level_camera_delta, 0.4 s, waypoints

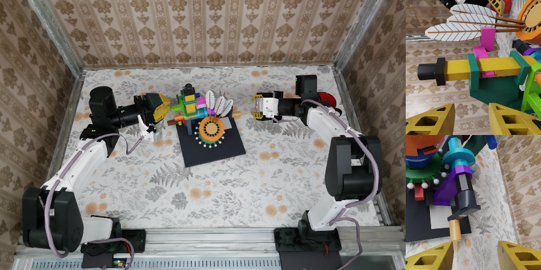R 156 793 566, -82 44 37, 2 -62 79, 36. L -125 687 499, 90 15 42, -14 99 -6, 26. Camera 965, -2 87 50, 100 2 0

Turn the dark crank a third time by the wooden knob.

R513553518543481498501 L500500500500500500499
